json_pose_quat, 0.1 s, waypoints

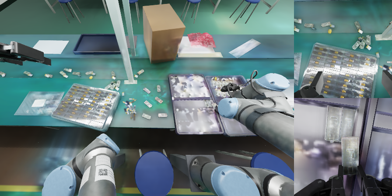R 338 -465 45, 0 0 -100, 17 -99 0, 23. L 374 374 408, 48 2 -88, 1 -100 -2, 88. Camera 125 0 640, 45 1 -89, 1 -100 0
{"right": {"position": [0.338, -0.465, 0.045], "rotation": [0.001, -0.996, -0.086, 0.000], "gripper": 0.023}, "left": {"position": [0.374, 0.374, 0.408], "rotation": [0.010, -0.969, -0.004, -0.246], "gripper": 0.088}}

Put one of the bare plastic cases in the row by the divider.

{"right": {"position": [0.356, -0.405, 0.045], "rotation": [0.001, -1.000, -0.019, -0.001], "gripper": 0.008}}
